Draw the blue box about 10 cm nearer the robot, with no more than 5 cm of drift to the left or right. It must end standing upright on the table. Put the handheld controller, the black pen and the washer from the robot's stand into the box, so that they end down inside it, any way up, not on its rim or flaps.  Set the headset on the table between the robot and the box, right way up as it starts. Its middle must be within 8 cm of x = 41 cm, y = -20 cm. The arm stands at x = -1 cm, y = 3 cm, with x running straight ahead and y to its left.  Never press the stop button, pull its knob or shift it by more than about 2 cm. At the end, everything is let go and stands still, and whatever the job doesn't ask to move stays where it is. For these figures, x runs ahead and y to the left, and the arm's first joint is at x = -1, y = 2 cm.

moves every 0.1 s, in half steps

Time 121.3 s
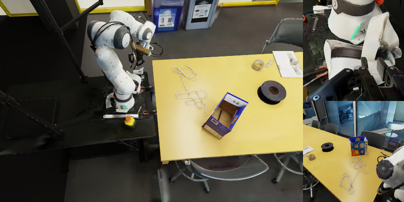C563 R462803475460570441409477535019e445678434

R508486528
R506488521
R505492512
R505496504
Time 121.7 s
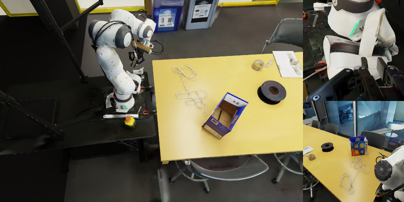C563 R462801479460570441409475533019e447679435

R504498498
R504500495
R502500494
R501500496
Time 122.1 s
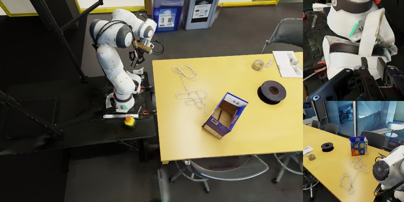C563 R462801479459569441409475534019e448679436

R501500496
R501500496
R504500495
R504500495
R496506486501498498540
R490514478501498498540
R481522467501498498540
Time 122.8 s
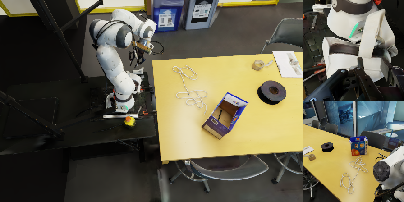C563 R461802478458568440409474534035e447679436

R476528463503498497538
R473534464504498495529
R472538465507500495520
R469540468508500497510
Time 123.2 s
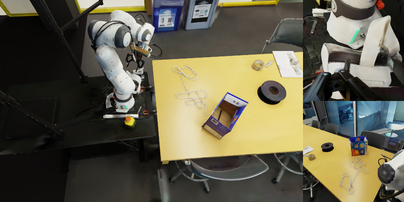C563 R459805471459567438409475533068e446679435

R468540470508502497500
R470542474508502497500
R470542477508502497500
R471542478508502497500
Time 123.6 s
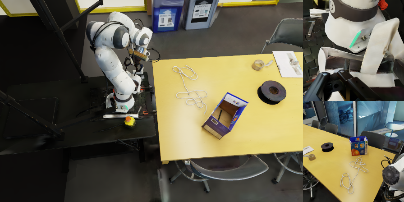C563 R455810467460567438409475532068e444678434

R473542479508502497500
R475536483510502498500
R478532489510502498500
R483524496508502497500
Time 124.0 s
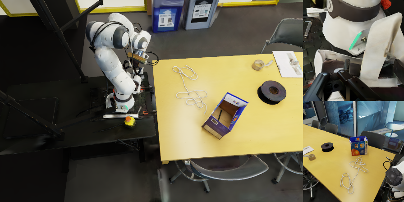C563 R453814463460567438409475532068e443678434

R489516501508502497500
R490512505508502497500
R490512505508504497500
R490512505508504497500
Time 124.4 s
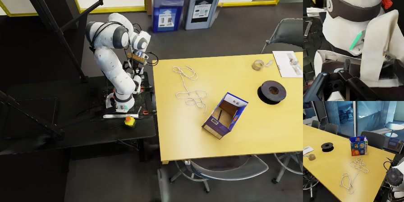C563 R453814463460568438409475532068e443678433

R490512505507504498500
R492508503507502498500
R495504503
R497502500
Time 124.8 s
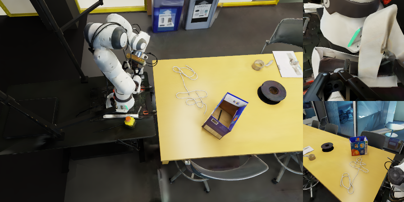C563 R452815464460570441409475532068e442678432

hold
hold
hold
R498502499499500502460
